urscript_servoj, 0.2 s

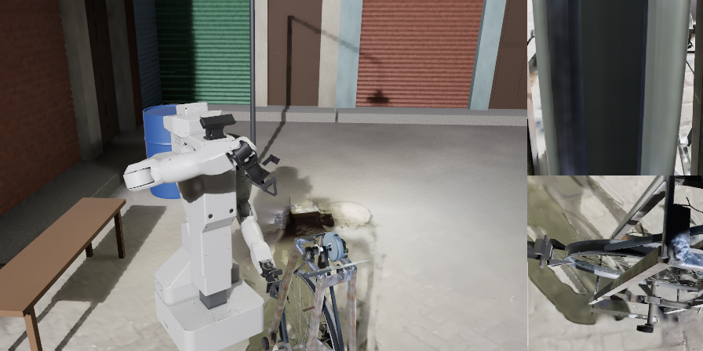R joints -104 -41 82 84 -40 -51 77, 636 -48 1163, 4 56 -83, 100 -7 0, 89. L joints -19 9 -13 -89 4 -11 -2, 496 134 511, 96 -20 -18, -20 -98 0, 40. Torso joints -483. Base. Head 0 41. Camera 2044 -983 1840, -79 51 -34, 54 84 0
servoj([-1.8075, -0.7101, 1.4246, 1.4704, -0.6986, -0.8864, 1.3395]) # right
rq_move(1) # right
servoj([-0.3320, 0.1486, -0.2243, -1.5587, 0.0755, -0.1881, -0.0318]) # left
rq_move(142) # left
set_torso([-0.483])
set_base([0.000, 0.000, 0.0000])
set_head([0.0000, 0.7149])

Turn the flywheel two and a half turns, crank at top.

rq_move(0) # right
servoj([-0.3416, 0.1580, -0.2202, -1.6685, 0.0805, -0.0241, -0.0356]) # left
rq_move(161) # left
set_base([0.000, 0.000, -0.0003])
